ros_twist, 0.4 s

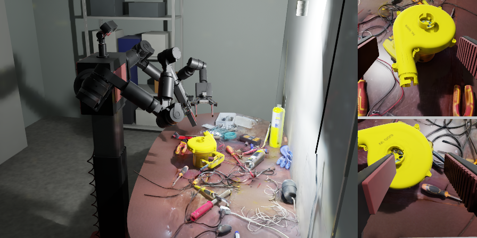R 413 -88 272, 43 2 -90, 7 -100 2, 55. L 461 95 241, 7 -78 -62, -100 -9 0, 84. Camera 516 -1773 904, -10 93 -34, 99 11 0

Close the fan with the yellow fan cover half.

finished: true
